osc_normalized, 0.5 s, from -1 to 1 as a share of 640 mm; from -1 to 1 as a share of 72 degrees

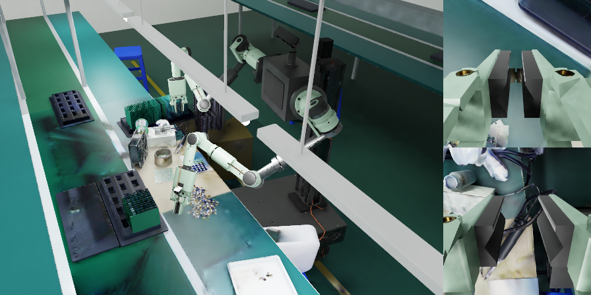R 403 -462 168, -1 -2 -100, -100 0 1, 25. L 608 254 57, 35 31 -89, 66 -75 0, 8. Camera 867 1535 1282, -28 -78 -56, -94 34 0

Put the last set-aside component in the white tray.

[0.000, 0.000, 0.000, 0.000, 0.000, 0.000, 0.28, -0.004, 0.154, 0.010, -0.006, 0.104, -0.028, 0.82]
